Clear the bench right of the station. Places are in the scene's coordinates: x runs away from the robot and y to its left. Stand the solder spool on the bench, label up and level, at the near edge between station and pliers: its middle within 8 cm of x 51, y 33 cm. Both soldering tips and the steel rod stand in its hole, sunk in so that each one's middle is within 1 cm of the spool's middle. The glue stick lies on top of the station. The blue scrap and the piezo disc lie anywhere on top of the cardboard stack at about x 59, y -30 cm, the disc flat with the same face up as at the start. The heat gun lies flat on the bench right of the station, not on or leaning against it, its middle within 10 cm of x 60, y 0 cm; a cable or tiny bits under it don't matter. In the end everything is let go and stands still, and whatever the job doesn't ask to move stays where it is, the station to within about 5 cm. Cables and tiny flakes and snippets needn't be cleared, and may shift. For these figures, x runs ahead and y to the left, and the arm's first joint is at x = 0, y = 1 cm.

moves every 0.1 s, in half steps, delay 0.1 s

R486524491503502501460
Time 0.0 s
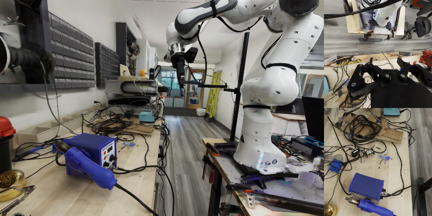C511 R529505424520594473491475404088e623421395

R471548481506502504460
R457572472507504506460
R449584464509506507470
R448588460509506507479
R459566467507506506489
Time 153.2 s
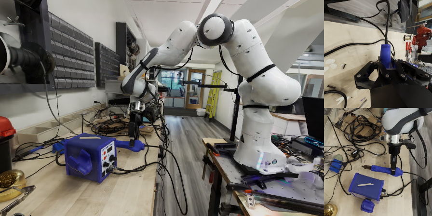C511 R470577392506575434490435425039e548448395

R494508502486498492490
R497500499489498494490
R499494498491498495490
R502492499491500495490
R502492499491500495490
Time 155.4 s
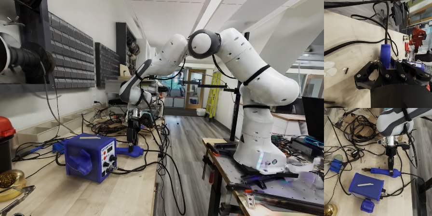C511 R469584393511568428487429431039e541458400

R503496501
R502496499
R502496499
hold
hold
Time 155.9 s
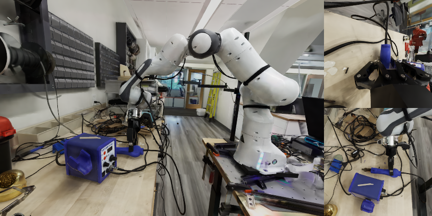C511 R469583393511569428487429431039e541457400

hold
hold
hold
hold
hold
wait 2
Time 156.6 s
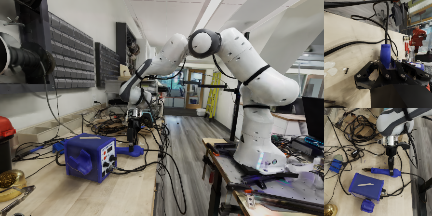C511 R470583393511568428487429431039e541457400

hold
hold
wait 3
R498502501501500502514
R498502501501500502511
R498502501501500502511
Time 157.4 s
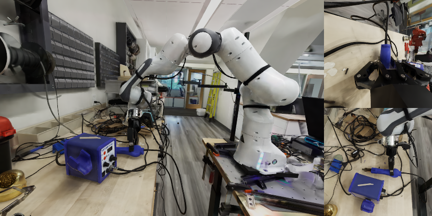C511 R470583393511568428487429431042e542457400

R498502501501500502505
R500504500
R501508502
R501508502
R498508501
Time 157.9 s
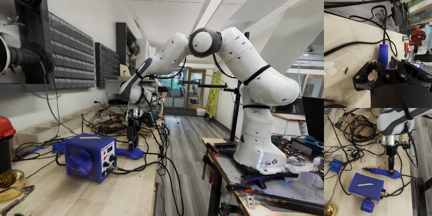C511 R470582393511568428487429431050e542456400

R498506501
R498506501
R498504501
R498504501
hold
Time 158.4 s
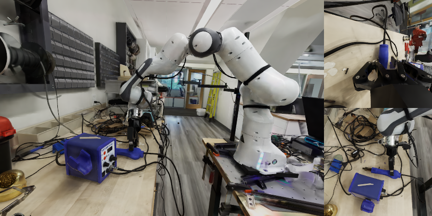C511 R470583393511569428488429430050e542456400

R497498503
R497494508
R495488515
R494480522
R493472531
R491464538
R493456543
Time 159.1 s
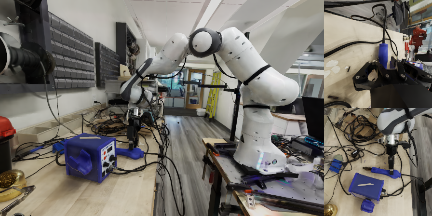C511 R469582395509569428488429430050e542456401

R496450545
R502444544505496496500
R505438545512496497500
R513434538523496499500
R521430531534498499500
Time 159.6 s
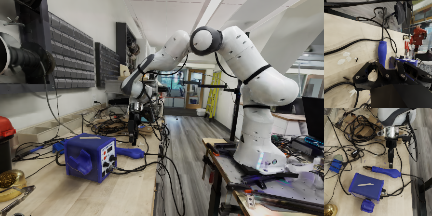C511 R468576403508572431490432427050e545453402

R533432517543500500500
R543434505548502501500
R553436492550504502500
R560438487548504503500
R565442485549506504500
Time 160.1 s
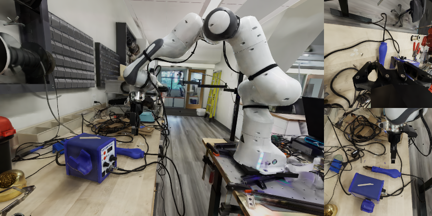C511 R470566407506588453493453412050e555441394

R567444484547506505500
R567448484547508505500
R566448483547508505500
R565450481547510505500
R565452479545510506500
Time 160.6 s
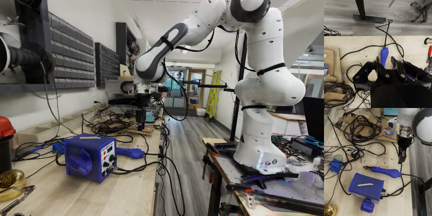C511 R479558404503599483494484402050e573428389

R549464483530508505500
R533474491515508505500
R519484505505508502500
R510490515504508500500
R505494517504506499500
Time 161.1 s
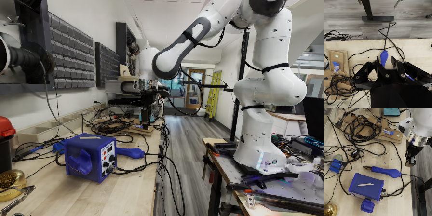C511 R485554400500600498492498400050e584424390

R503494512504506499500
R501494508
R501494502
R502494499
R502496499
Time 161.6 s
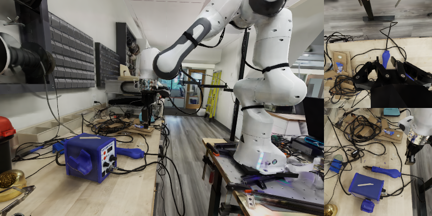C511 R485553402500600500490500401050e585423390

hold
hold
hold
hold
hold
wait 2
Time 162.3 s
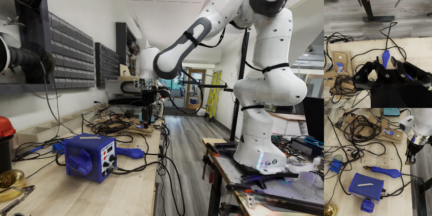C511 R486553402500600500489500401050e585423390

hold
hold
hold
hold
hold
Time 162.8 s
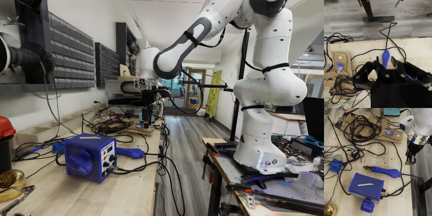C511 R486553402501600500489500401050e585423390

hold
hold
hold
hold
hold
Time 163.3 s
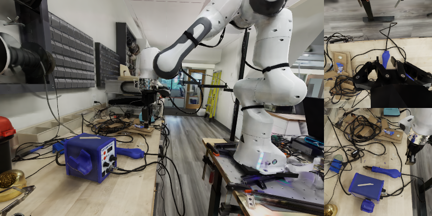C511 R486553402501600500489500401050e585423390

hold
hold
hold
hold
hold
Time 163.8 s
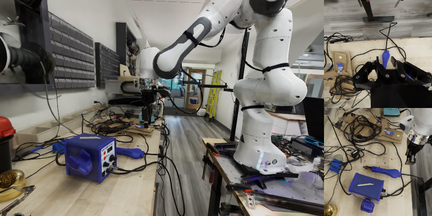C511 R486553402501600500489500401050e585423390

done
